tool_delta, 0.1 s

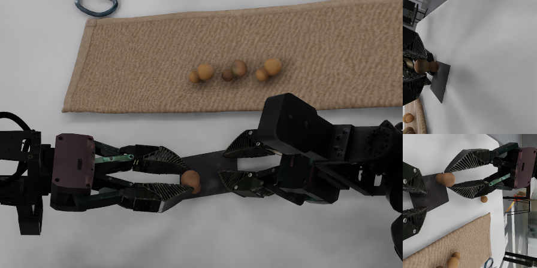R -258 700 290, -87 41 27, 29 0 96, 20. L -306 670 265, 80 60 2, -16 18 97, 23. Camera 710, -36 84 41, 92 39 0

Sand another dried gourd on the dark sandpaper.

R490497500500498501499 L508500504500496516477
